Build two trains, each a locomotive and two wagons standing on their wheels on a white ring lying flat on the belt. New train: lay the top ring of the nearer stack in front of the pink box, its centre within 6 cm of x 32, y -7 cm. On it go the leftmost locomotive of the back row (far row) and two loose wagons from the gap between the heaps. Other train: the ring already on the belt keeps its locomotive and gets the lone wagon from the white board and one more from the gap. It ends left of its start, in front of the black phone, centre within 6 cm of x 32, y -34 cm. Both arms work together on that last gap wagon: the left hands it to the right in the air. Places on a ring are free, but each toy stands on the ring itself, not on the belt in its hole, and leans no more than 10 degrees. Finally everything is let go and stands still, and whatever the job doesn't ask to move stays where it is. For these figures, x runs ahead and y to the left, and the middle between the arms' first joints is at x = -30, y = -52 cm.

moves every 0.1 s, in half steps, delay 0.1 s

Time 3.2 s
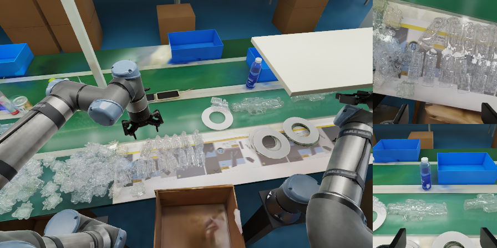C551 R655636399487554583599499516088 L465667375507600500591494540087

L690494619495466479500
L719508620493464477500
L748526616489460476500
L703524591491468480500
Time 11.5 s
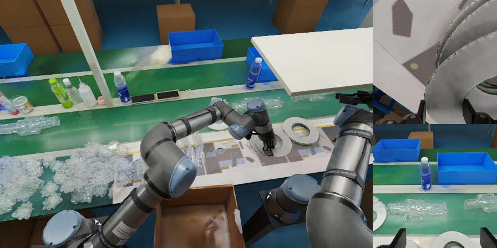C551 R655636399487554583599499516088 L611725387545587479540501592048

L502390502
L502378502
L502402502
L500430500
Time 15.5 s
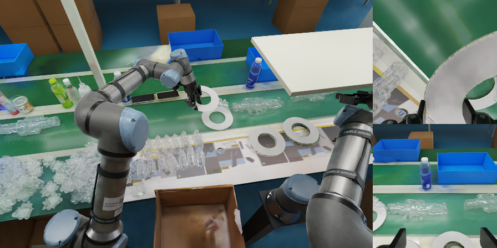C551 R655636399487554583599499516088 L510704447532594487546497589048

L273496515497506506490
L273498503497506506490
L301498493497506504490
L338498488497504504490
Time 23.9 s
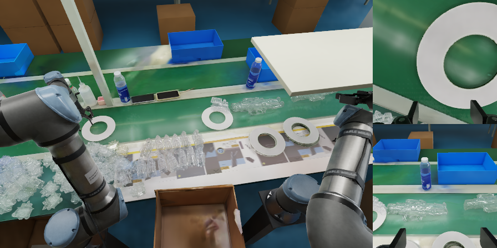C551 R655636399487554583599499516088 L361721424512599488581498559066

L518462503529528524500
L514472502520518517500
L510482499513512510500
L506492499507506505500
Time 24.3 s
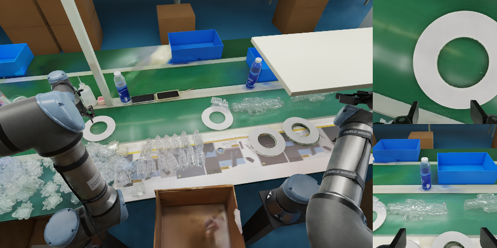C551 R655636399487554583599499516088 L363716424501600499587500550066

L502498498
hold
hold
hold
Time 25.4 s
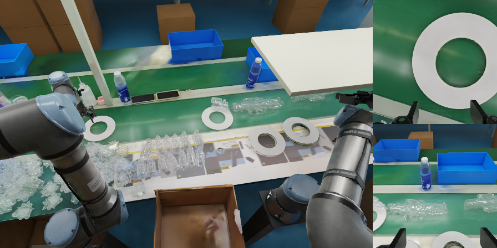C551 R655636399487554583599499516088 L364716425500600500587500549066

L636490632
L705490672
L678494646
L739498661
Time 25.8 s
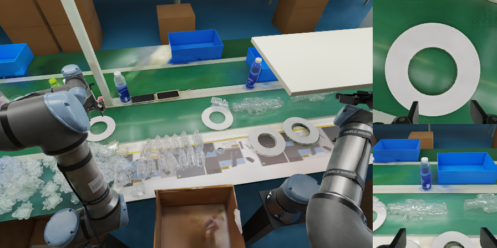C551 R655636399487554583599499516088 L380715441500600500587500549066

L685500615
L758504629
L704504593
L788510602
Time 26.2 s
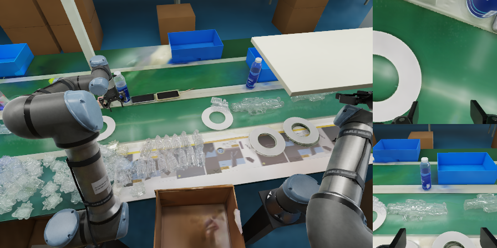C551 R655636399487554583599499516088 L406715456500600500587500549066

L728510572
L813518569
L746516545
L827524531
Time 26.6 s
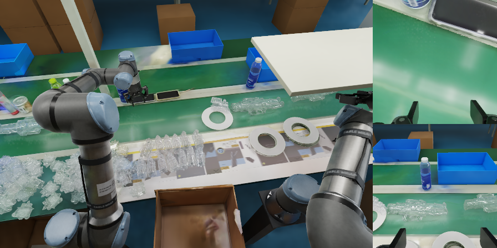C551 R655636399487554583599499516088 L438716466500600500587500549066

L756520516
L827528492
L751524487
L807532459
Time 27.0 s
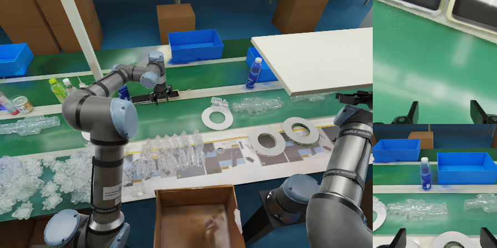C551 R655636399487554583599499516088 L472719468500600500587500549066

L734526462
L772532435
L704524446
L725528426
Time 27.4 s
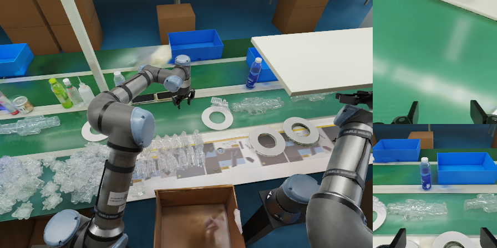C551 R655636399487554583599499516088 L503722462500600500587500549066

L714528419
L683526424
L632520441
L583512462
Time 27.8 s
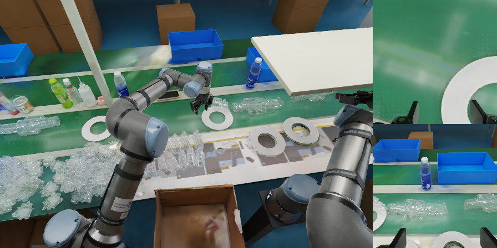C551 R655636399487554583599499516088 L527725454500600500587500549066

L544506478
L522504489
L511502496
L505502497
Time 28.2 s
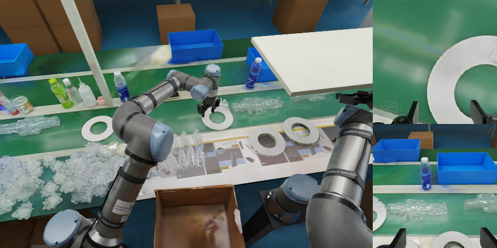C551 R655636399487554583599499516088 L532726451500600500587500549066

hold
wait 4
L498512500
L498524498
L499532496
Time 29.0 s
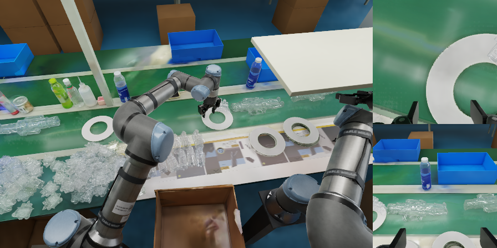C551 R655636399487554583599499516088 L532727451500600500587500549066

L499536496
L501536496
L501536496
L501534496
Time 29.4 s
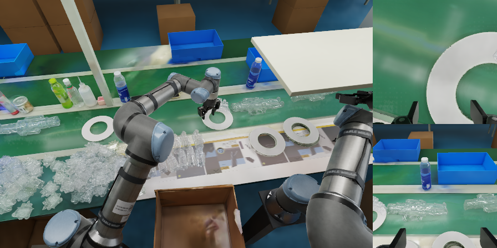C551 R655636399487554583599499516088 L532731450500600500587500549066

L501532496
L501530496
L501526496
L501520496
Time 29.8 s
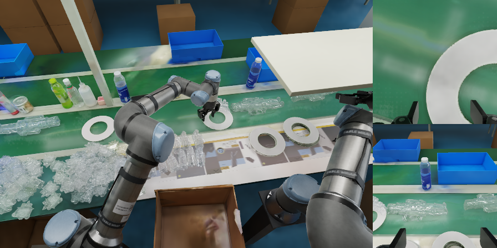C551 R655636399487554583599499516088 L532734450500600500587500549066

L500518498
L500518498
L500518498
L500516500
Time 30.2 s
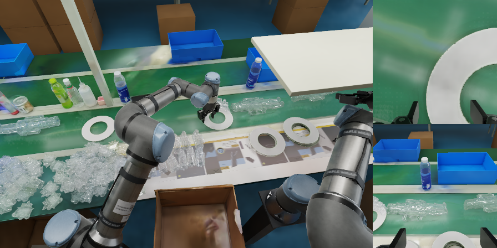C551 R655636399487554583599499516088 L532736450500600500587500549066

L500516500
L500514500
L500514500
L500512500
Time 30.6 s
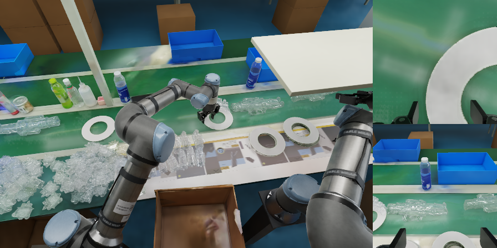C551 R655636399487554583599499516088 L532738450500600500587500549066

L500512500
L500510500
L500510500
L500510500
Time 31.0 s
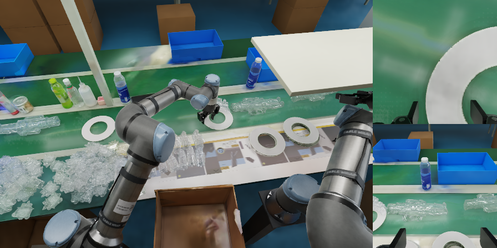C551 R655636399487554583599499516088 L532739450500600500587500549066

L500510500
L500510500
L500510500
L500510500
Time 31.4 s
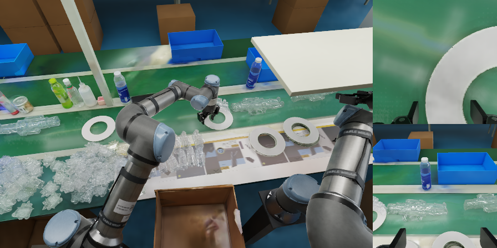C551 R655636399487554583599499516088 L532740450500600500587500549066

L500510500
L500508500
L500506500
L500504500
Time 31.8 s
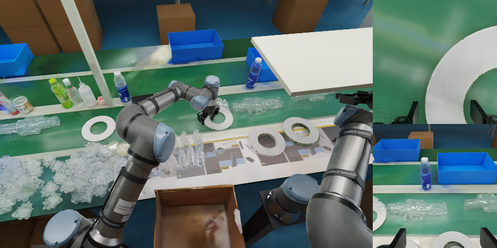C551 R655636399487554583599499516088 L532741450500600500587500549066

hold
hold
hold
L500500500500500500460
L500498500500500500460
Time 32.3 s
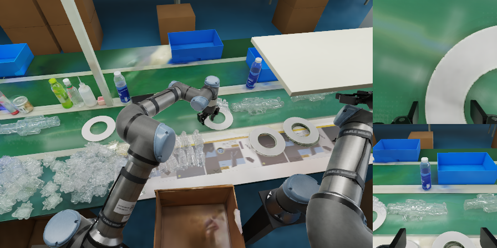C551 R655636399487554583599499516088 L532742450500600500587500549066

L500498500500500500460
hold
L500498500500500500460
L500496500500500500460
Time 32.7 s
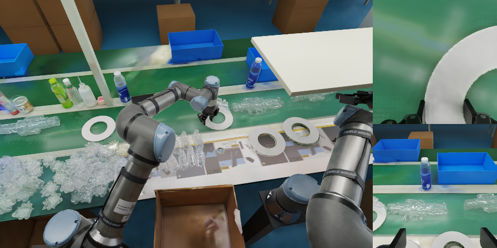C551 R655636399487554583599499516088 L532742450500600500587500549049

L500492500500500500460
L500486500500500500460
L500478500
L500468500
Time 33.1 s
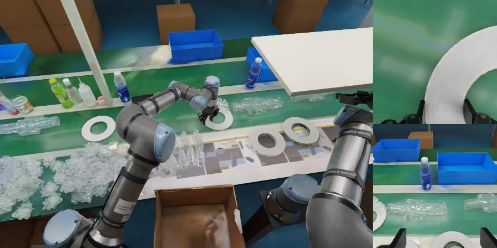C551 R655636399487554583599499516088 L532741449500600500587500549049

L502460502
L502456502
L502464502
L502472502
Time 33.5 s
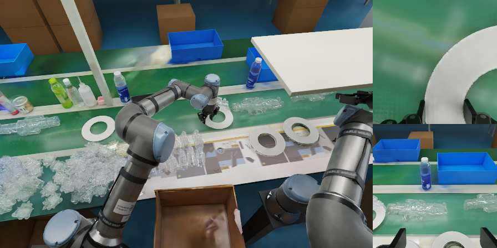C551 R655636399487554583599499516088 L532738449500600500587500549049

L502480502
L502486502
L502492502
L502496502
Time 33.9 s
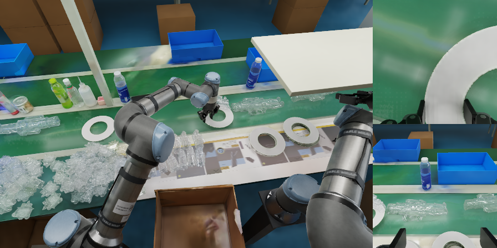C551 R655636399487554583599499516088 L532735449500600500587500549049

hold
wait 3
L489502504
L457502514500496500490
L407502527498492502490
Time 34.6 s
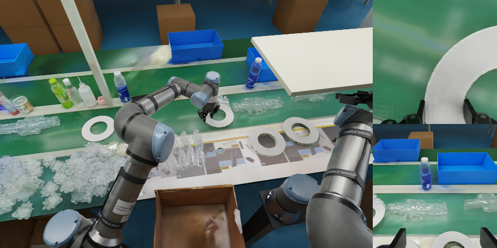C551 R655636399487554583599499516088 L532735450500600500587499549049

L344502539498486502490
L285502543498482500490
L232504537500476500490
L278504526500480500490
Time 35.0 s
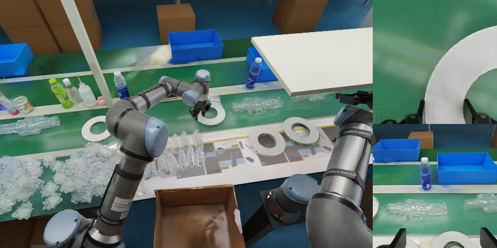C551 R655636399487554583599499516088 L512735455500600500584500554049

L252506508500478500490
L231508486500476500490
L282506482500482500490
L259510462500478500490
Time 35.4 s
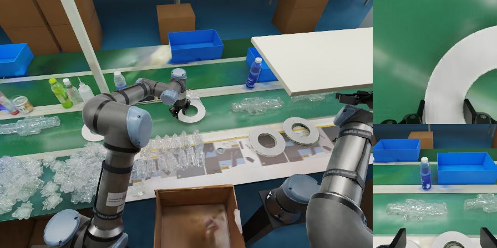C551 R655636399487554583599499516088 L482735456500600500579500562049

L250512439500476500490
L302510444498482500490
L293512427498480500490
L301514412498480500490
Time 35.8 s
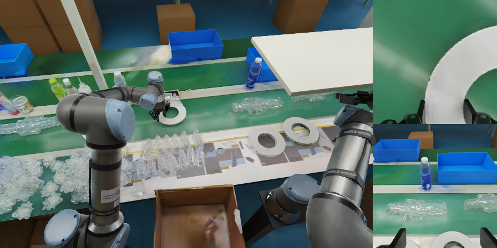C551 R655636399487554583599499516088 L456736450500600500573500568049

L308516403500480500490
L331516402500482500490
L373514418500486500490
L415510443500490500490
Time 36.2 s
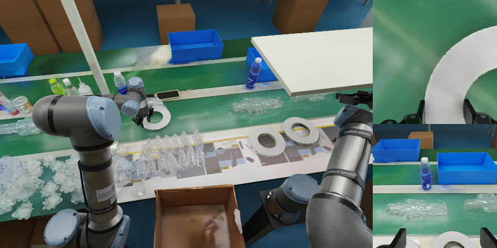C551 R655636399487554583599499516088 L434738440500600500568500574049

L451506464500494500490
L475504480
L488504488
L493502493
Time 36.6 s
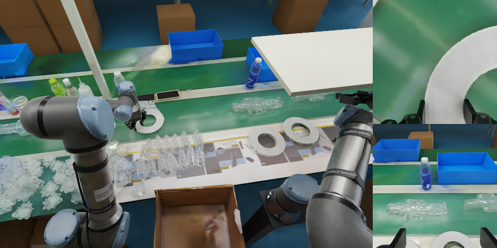C551 R655636399487554583599499516088 L428739436500600500566500575049

L497502495
L498502498
hold
L500502500
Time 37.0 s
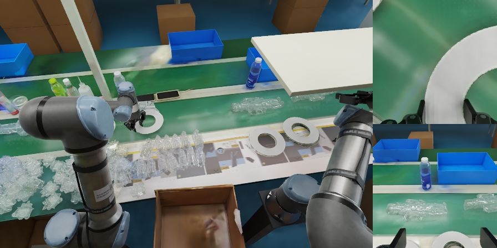C551 R655636399487554583599499516088 L428739435500600500566500575049

L500504500
L500506500
L500508500
L500510500
L500512500
L502512500
L502510500
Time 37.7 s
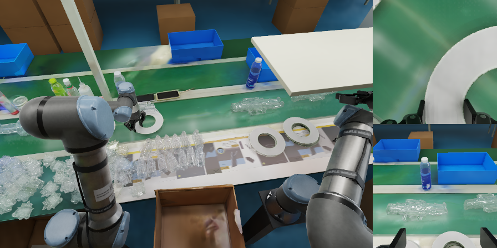C551 R655636399487554583599499516088 L428740435500600500566500575049

L502510500
L502510500
L502510500
L500512500
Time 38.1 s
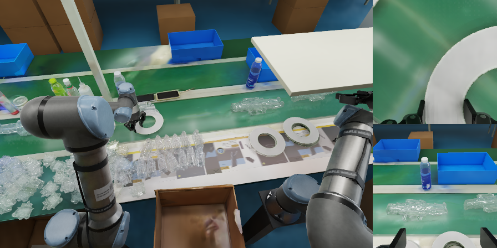C551 R655636399487554583599499516088 L428741435500600500566500575049

L500512500
L500512500
L502512500
L500500500
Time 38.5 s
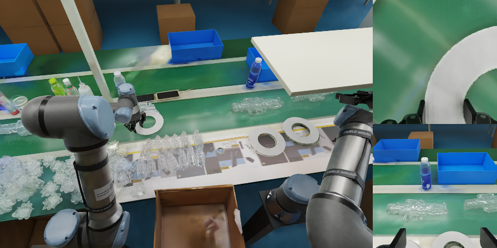C551 R655636399487554583599499516088 L428742435500600500566500575049

L500500500
L500498498
L500498498
L501496496
L501496496
L500496498
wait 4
L500500500500500500517
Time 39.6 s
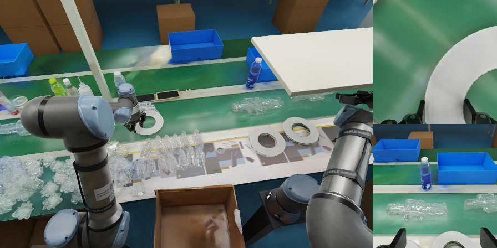C551 R655636399487554583599499516088 L428741435500600500566500575049

L500500500500500500517
L500502500500500500517
L500502500500500500517
L500490500500500500517
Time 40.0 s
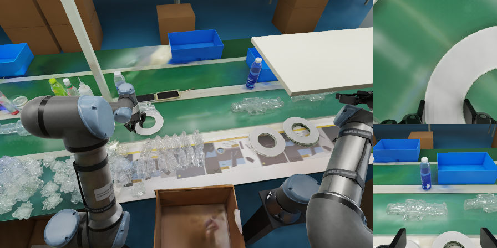C551 R655636399487554583599499516088 L428741435500600500566500575063

L500480500
L500458500
L500438500
L500418500
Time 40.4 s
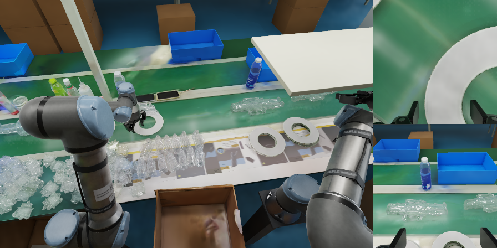C551 R655636399487554583599499516088 L428738435500600500566500575066

L500404500
L500422500
L500444500
L500468500
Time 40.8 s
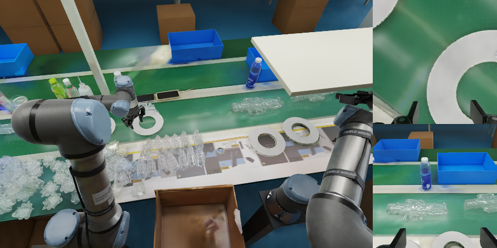C551 R655636399487554583599499516088 L428728435500600500566500575066

L500484500
L500494500
hold
L500504500
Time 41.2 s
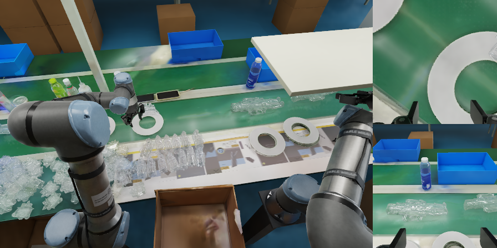C551 R655636399487554583599499516088 L428725435500600500566500575066

L500506500
L500506500
L500506500
L500506500
L500506498
L500504498
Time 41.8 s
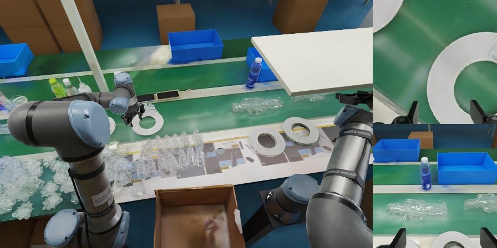C551 R655636399487554583599499516088 L428726435500600500566500575066

hold
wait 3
L503496496500502500500
L509490483500510500500
L518480462500520500500
